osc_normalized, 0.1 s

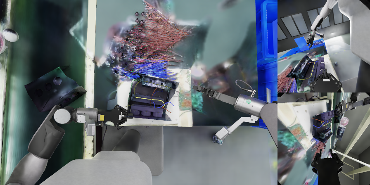R 311 -314 180, 38 78 -50, 9 51 86, 36. L 200 -45 131, -3 -96 -27, -97 9 -24, 3. Camera 255 -118 848, 6 6 -100, 1 -100 -6

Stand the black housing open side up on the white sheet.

[-0.006, -0.003, -0.005, 0.000, 0.004, 0.001, -0.06, -0.009, 0.001, -0.010, -0.002, 0.000, -0.009, 1.00]
